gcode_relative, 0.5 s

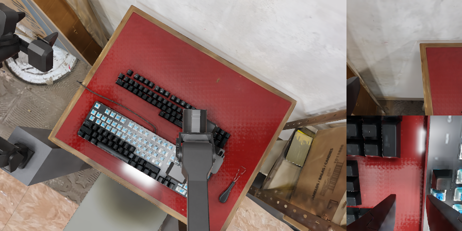R 305 -131 61, 3 1 -100, -100 -3 -3, 23. L 352 320 290, 78 3 -63, 2 -100 -2, 86. Camera 292 -84 890, 8 6 -99, 53 -85 0

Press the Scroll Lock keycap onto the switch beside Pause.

T1 G91 G1 X79.2 Y12.4 Z-11.6 A-0.5 B1.0 C-0.2 S22.6
T2 G91 G1 X0.0 Y0.0 Z0.0 A0.0 B0.0 C0.0 S86.0
